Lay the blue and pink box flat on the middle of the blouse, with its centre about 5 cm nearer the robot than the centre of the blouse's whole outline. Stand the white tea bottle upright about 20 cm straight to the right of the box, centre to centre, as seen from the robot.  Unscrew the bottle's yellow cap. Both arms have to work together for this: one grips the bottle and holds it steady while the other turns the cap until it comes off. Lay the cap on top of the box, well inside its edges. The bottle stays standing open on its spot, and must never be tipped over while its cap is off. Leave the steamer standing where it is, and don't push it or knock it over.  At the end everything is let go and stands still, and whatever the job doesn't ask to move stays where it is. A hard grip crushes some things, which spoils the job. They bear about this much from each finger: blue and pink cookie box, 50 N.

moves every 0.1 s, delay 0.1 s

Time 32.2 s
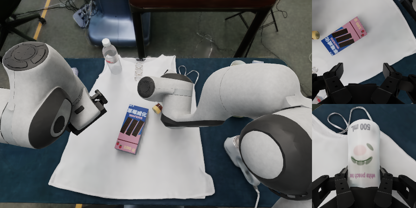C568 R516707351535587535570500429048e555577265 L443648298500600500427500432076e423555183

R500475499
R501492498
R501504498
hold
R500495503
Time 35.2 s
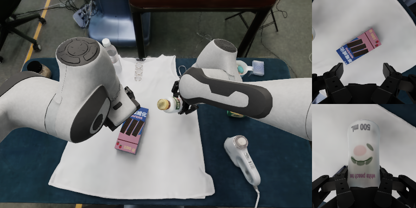C568 R517687323465592481546500411048e579566243 L468648301500600501427500432076e426553192

R496497487494504514490 L526500505
R496497488495503512490 L524500504
R500498490496503511490 L526501503
R495497487494504514490 L527500505
R496497489495503512490 L525499504
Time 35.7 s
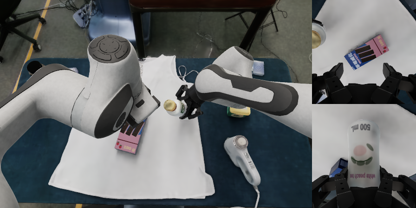C568 R515687317445580475540500409048e589570241 L480648303500600501427501432076e429552199

R501499490496504512490 L527501503
R497497488495505514490 L526501504
R495498488496503512490 L524500503
R500504491497503512490 L526500503
R498506490495504514490 L526500505
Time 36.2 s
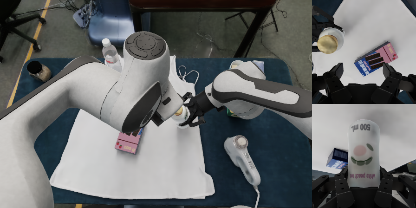C568 R517688311430566474534500406048e601577239 L492649305500600501427501432076e433552206

R495505491496503512490 L524500504
R500508494498503509490 L523501503
R498507498498502506490 L519500504
R495509495498502508490 L524499504
R497506498499501505490 L515501502
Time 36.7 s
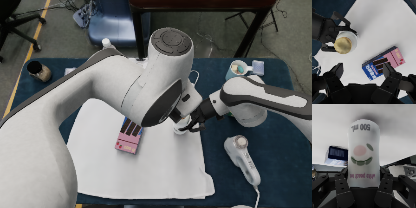C568 R516693307419552474530499405048e608585240 L506649306500600501427501432076e436552213

R499501501 L509500502
R498500501 L509499502
R497502500499500502490 L512500501
R498503500 L510501501
R498502501 L508500501
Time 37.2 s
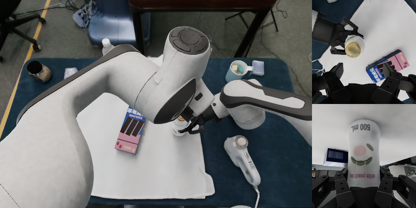C568 R516696307418551475529499404048e610588241 L510649307500600501427501432076e438553217

R498501501 L508499501
R497501500 L508500501
R498502500 L507501501
R498502500 L505500501
R498502500 L503500501
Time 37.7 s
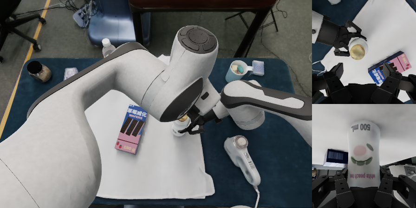C568 R516696307418551475529500404048e611589241 L514649308500600501427501432076e439553219

R498502500
R498502500
R498501500
R498501500
R498501500
hold
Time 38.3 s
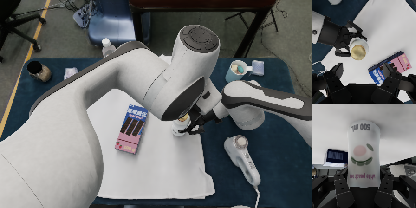C568 R516696307417550474529500404048e611589241 L514649308500600500427500432076e439553220

hold
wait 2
L506514500500501500491
L512527500500501500491
L511524500500500500493
L507519501
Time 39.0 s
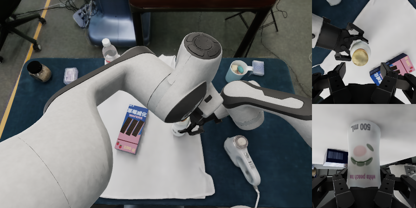C568 R515696307417550474529500404049e611589242 L518658307500600499426499432067e441554224

L504516501
L504523500
L503525500
L500510501
hold
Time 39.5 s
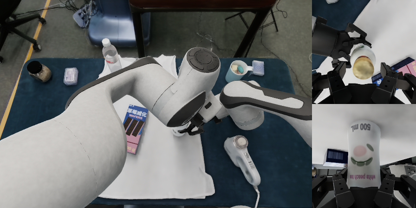C568 R515696307417550474529500404049e611589242 L519666308500600499426499432067e443556228

L499498500500500500460
L499500499500500500460
L500500500500500500460
L500500500500500500460
L500500500500500500460
